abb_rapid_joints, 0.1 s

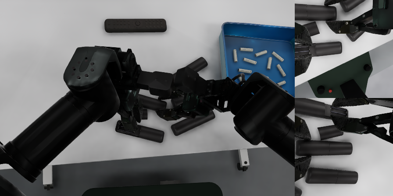R joints -30 -22 50 -104 1 61 43, 423 41 15, 16 55 -82, 96 -29 0, 35. L joints -42 39 -56 -98 -14 27 -91, 363 118 42, -34 -30 -89, -90 37 22, 20. Camera 161 220 872, 31 -16 -94, -6 -99 14
T_ROB_R: MoveAbsJ [-30.2,-22.0,49.8,-104.4,1.1,60.9,42.7], vmax, fine, tool0;
T_ROB_R: g_MoveTo 35.2;
T_ROB_L: MoveAbsJ [-42.2,39.3,-56.2,-97.9,-13.6,27.1,-91.2], vmax, fine, tool0;
T_ROB_L: g_MoveTo 20.0;

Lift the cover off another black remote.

T_ROB_R: MoveAbsJ [-30.2,-21.9,49.7,-104.2,1.2,60.9,42.6], vmax, fine, tool0;
T_ROB_R: g_MoveTo 27.7;
T_ROB_L: g_MoveTo 19.7;
